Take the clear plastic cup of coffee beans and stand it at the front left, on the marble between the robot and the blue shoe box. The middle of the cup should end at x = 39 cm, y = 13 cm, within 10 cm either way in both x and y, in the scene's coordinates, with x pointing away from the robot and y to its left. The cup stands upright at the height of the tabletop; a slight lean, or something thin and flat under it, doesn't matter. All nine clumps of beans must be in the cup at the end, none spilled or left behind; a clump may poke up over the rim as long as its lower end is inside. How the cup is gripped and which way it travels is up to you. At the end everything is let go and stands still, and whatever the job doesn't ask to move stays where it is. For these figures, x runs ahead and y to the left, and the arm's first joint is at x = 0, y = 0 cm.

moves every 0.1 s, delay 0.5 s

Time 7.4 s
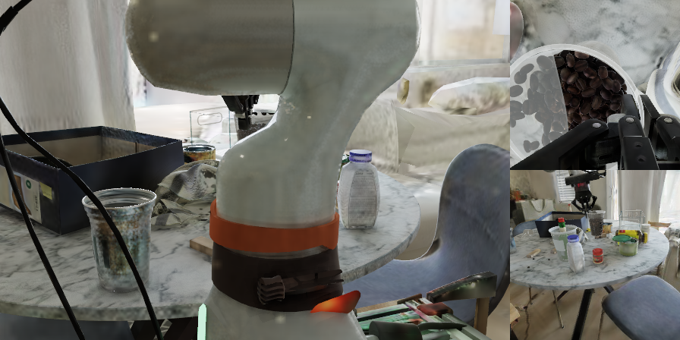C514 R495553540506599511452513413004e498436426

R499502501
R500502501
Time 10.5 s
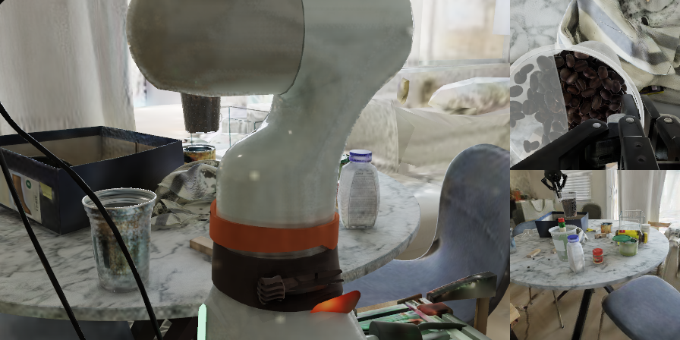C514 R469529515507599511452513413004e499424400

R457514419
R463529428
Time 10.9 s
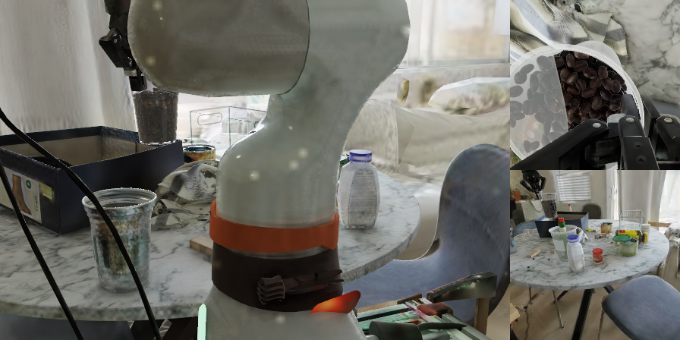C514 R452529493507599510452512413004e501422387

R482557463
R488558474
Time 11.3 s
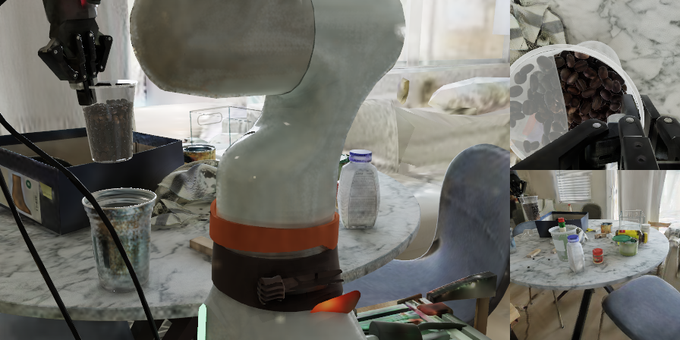C514 R435533469508599511453514413004e502422378

R497546491
R498538494
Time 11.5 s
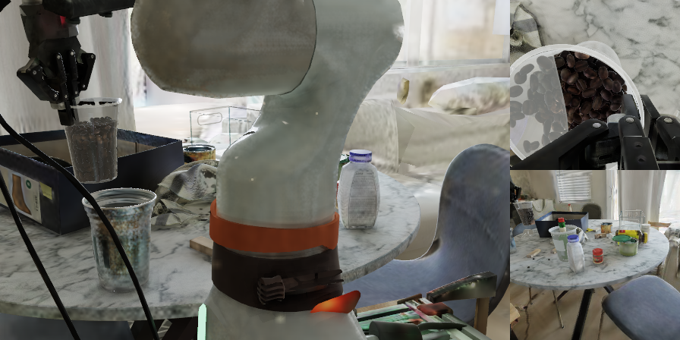C514 R431538464508599512453514413004e501422378

R499531495
R501523496
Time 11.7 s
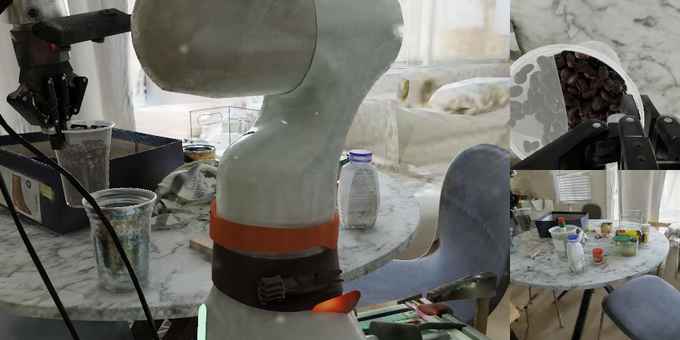C514 R428548459507599511452513413004e498422381

R502517497
R503510498
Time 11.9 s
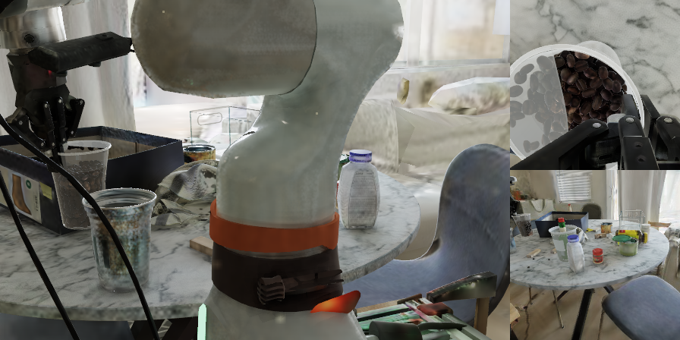C514 R427556457507599511452513413004e495423386

R503505498
R503502498
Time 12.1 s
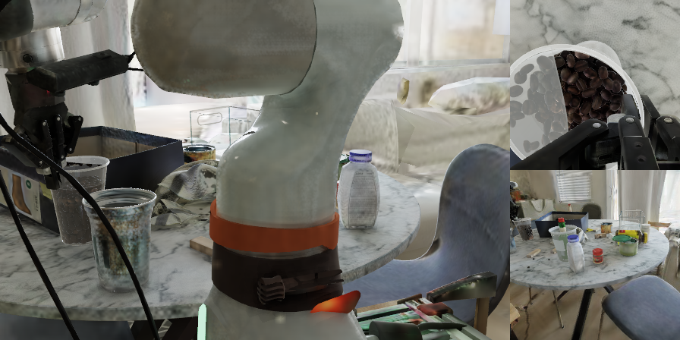C514 R427562456507599511452513413004e493423390

R504502498
R504502498
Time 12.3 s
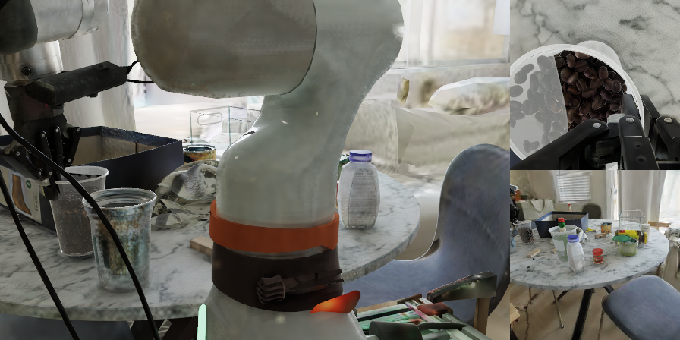C514 R426564456507599511452513413004e491424392

R504501497
R504501497
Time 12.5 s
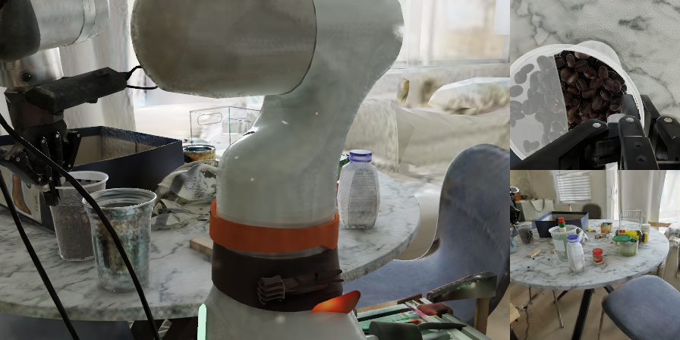C514 R426566456507599511452513413004e490424394

R504501497
R504501497
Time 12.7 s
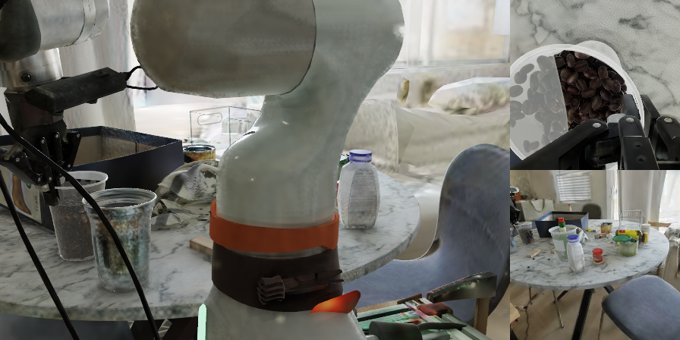C514 R426566456507599511452513413004e490424394

R504501498
R504501498
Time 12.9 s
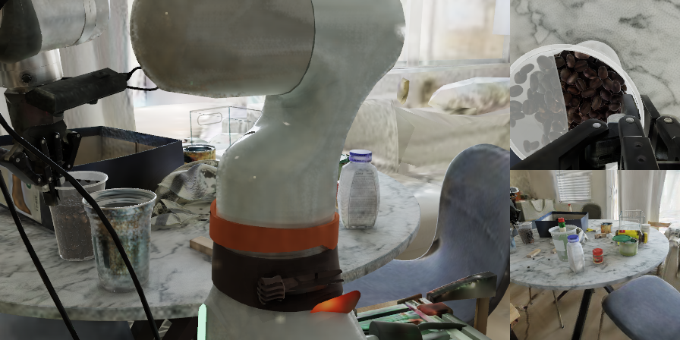C514 R426567456507599511452513413004e490424394

R504501498
R503501498
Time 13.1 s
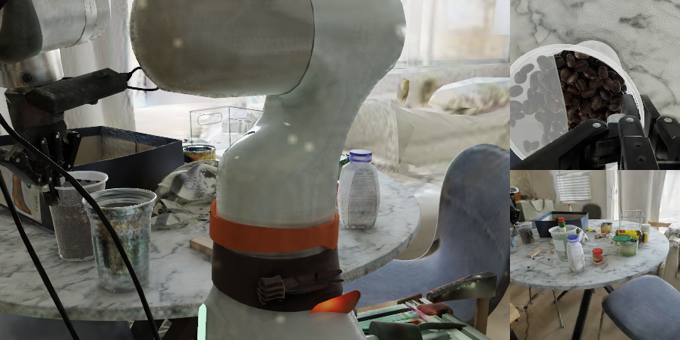C514 R426567456506599512452513413004e490424393

R503501498
R502501499
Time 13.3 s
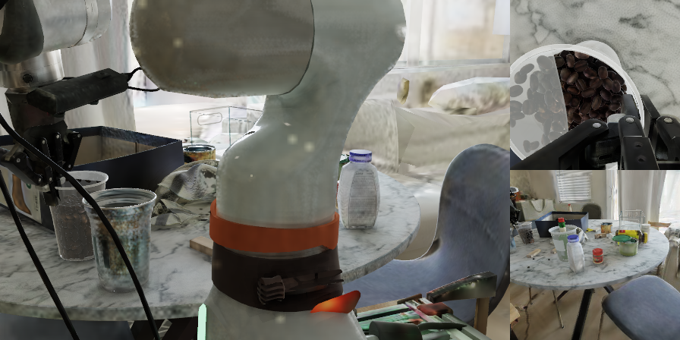C514 R426567456506599512452513413004e490424393

R502501499
R501501499
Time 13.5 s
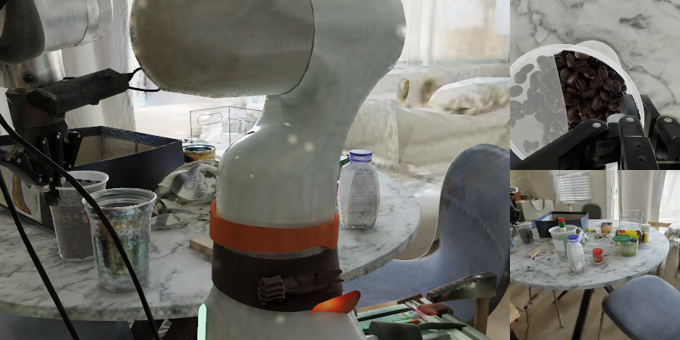C514 R426567456506599512452513413004e490424393

R501501499499500499528
R501501499499500499528
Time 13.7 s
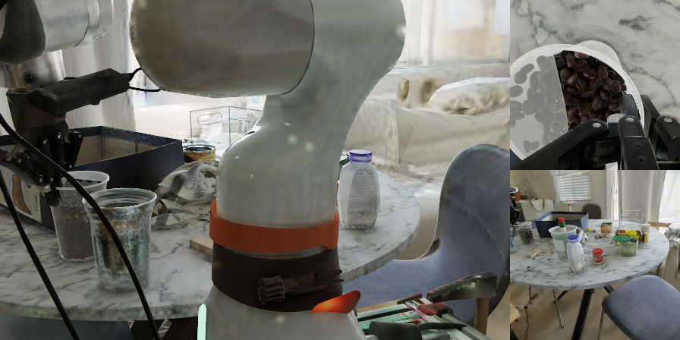C514 R426567456506599512452513414004e491424393

R501501499499500500526
R497498502500500500517
R495496504500500501509
R494496504
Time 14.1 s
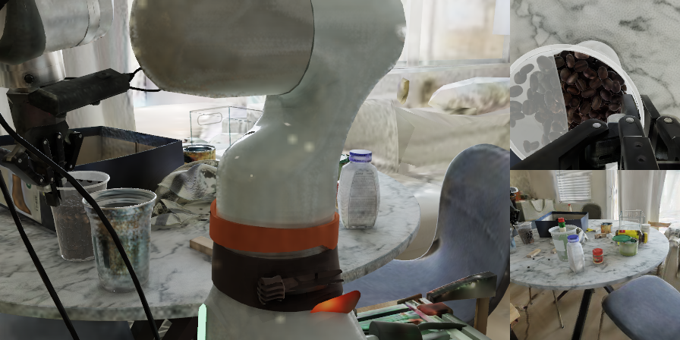C514 R427567456506599512452513414004e491424393

R494496504
R495497504
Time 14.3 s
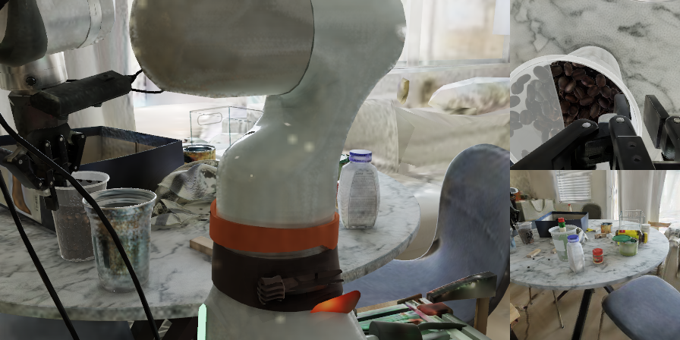C514 R428568455507599511452513413018e491424393

R497498502
hold
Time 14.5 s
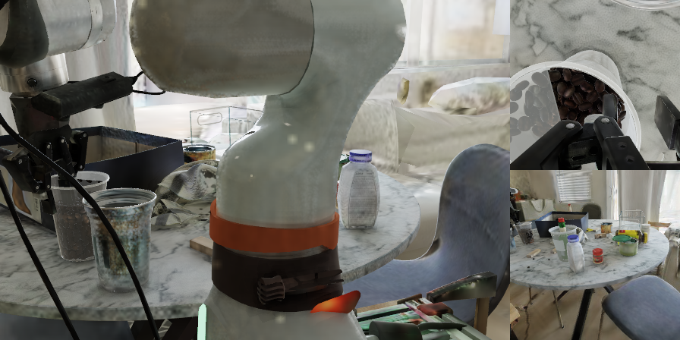C514 R428568454507599511452513413032e491424393

hold
hold
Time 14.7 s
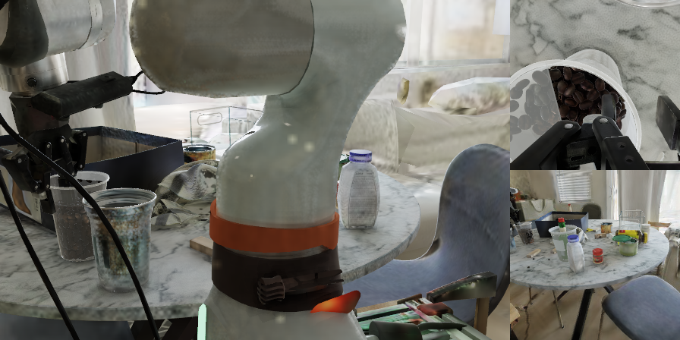C514 R428568455507599511452513414032e491424393

R500494498
R499486498
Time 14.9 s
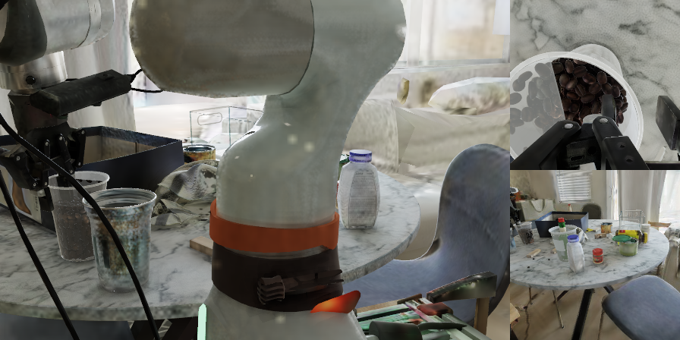C514 R427567455506599512452513414032e491424393

R498472496
R498460495
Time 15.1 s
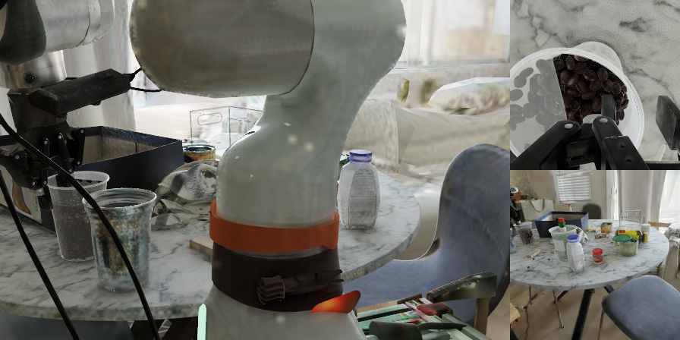C514 R427567456506599512451513414032e491424393

R498453492
R498450491
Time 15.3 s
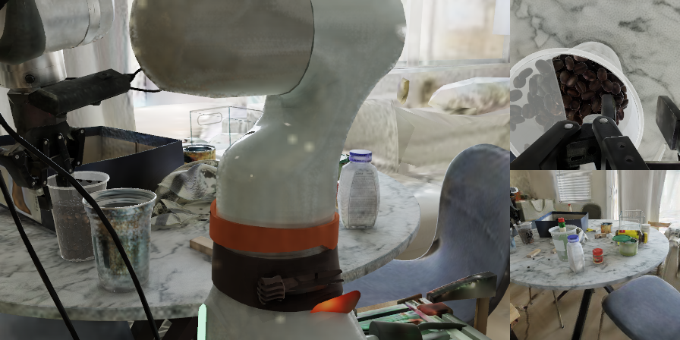C514 R427567455506599512451513414032e491424393

R500457491
R501465492
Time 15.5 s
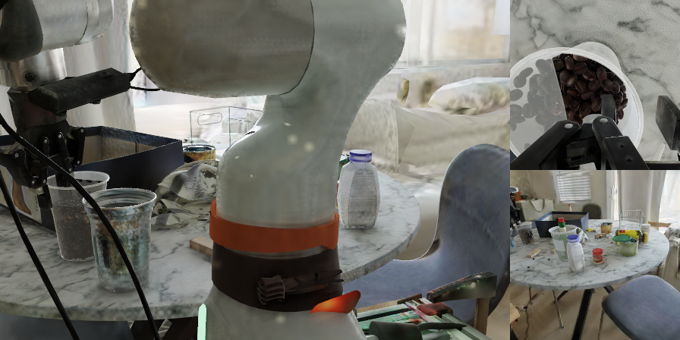C514 R427566455506599511451512414032e491424392

R502478493
R502488495
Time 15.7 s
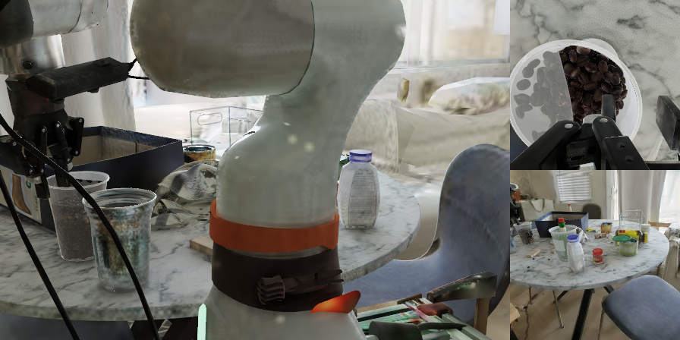C514 R426561456506599510450511414032e493423389

R502495496
R502498497
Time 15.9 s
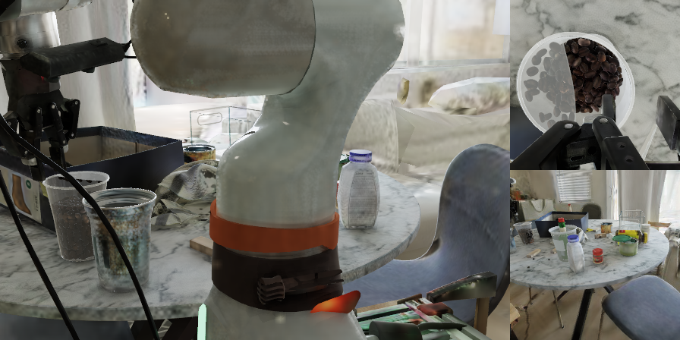C514 R425556455506599510451512414032e495423385

R501498497
R501498497
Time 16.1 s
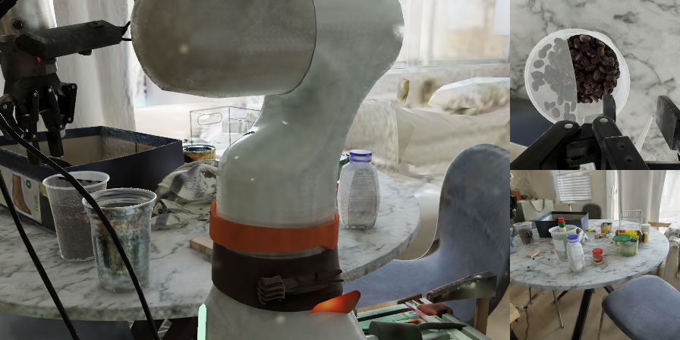C514 R425549454506599511451512414032e498422380

R501498497
R501498498
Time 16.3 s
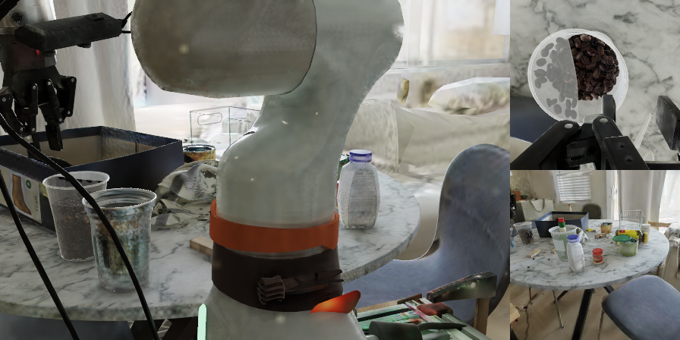C514 R425548454506599511451513414032e499422379

R502498499
R502499500
R502500500
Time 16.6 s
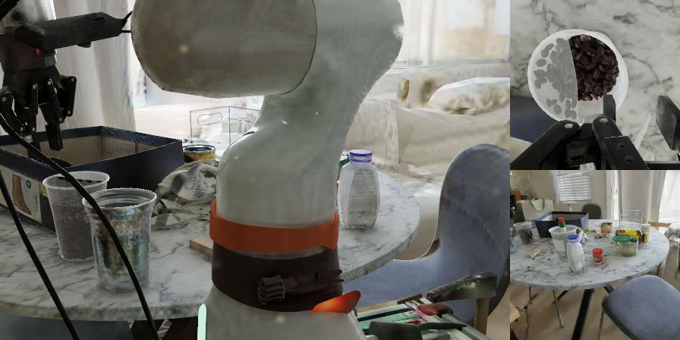C514 R425547454506599511451513414032e499422379

R502501499
R501502499
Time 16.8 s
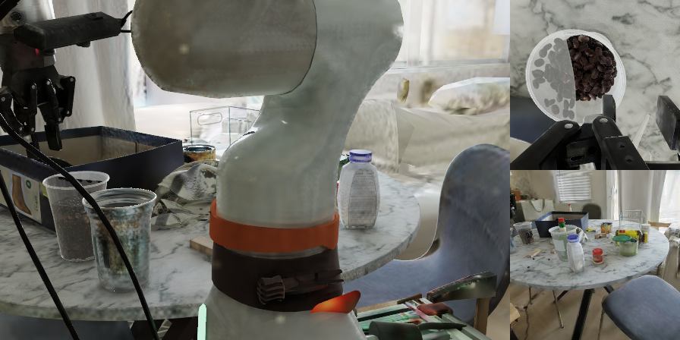C514 R425547453506599511451513414032e499422379

R501502499
hold
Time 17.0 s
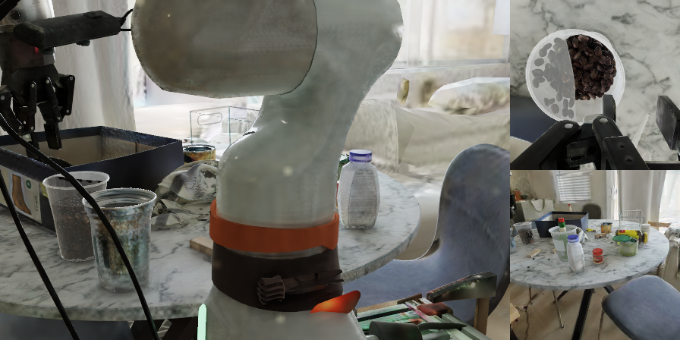C514 R425547453506599511452513413032e499422378

hold
hold
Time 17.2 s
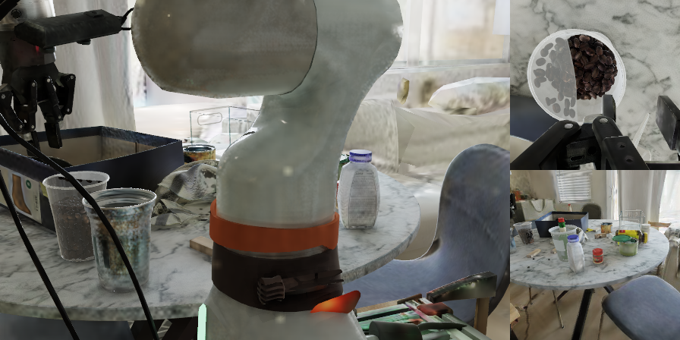C514 R425547453506599511452513413032e499422378

hold
hold
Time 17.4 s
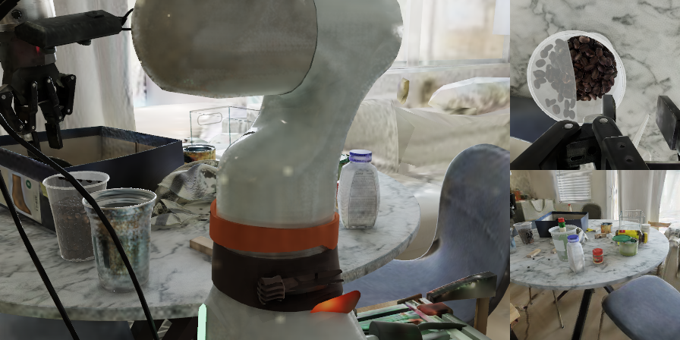C514 R425547453506599511452513413032e499422378

hold
hold
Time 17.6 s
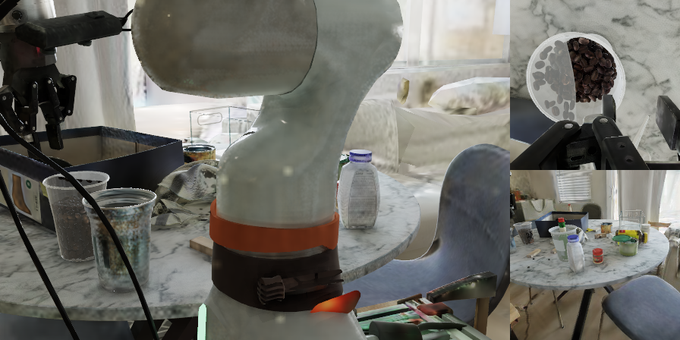C514 R426547453506599511452513413032e499422378

hold
hold
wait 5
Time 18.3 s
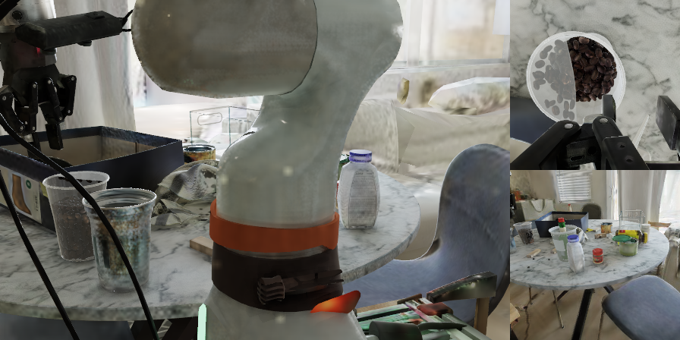C514 R426547453506599511452513413032e499422378

done
